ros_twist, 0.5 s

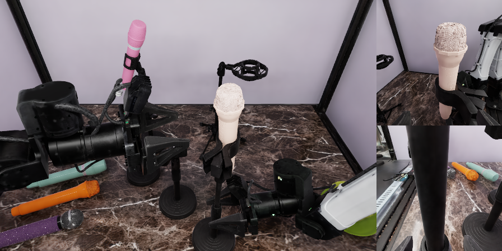R 150 -68 120, -6 98 -19, 100 6 -2, 55. L 161 9 362, 31 -95 -6, -95 -30 -8, 69. Camera -171 -21 648, 77 2 -64, 2 -100 -1

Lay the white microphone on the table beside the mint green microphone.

right_twist: {linear: {x: 0.000, y: 0.000, z: -0.001}, angular: {x: 0.00, y: 0.00, z: 0.00}}
right_gripper: {position: 0.056}
left_twist: {linear: {x: -0.019, y: -0.023, z: 0.006}, angular: {x: 0.01, y: 0.00, z: -0.03}}
left_gripper: {position: 0.070}
